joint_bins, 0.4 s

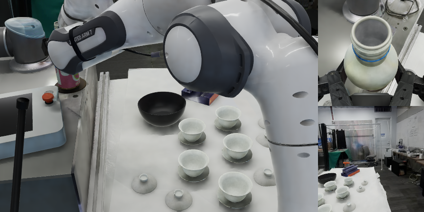R joints 32 29 8 -89 -10 164 7, 660 544 318, 55 47 -69, 63 -77 -2, 66. Camera -253 203 732, 83 6 -55, 5 -100 -4

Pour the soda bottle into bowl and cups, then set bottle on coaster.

127 129 129 129 126 128 130 79
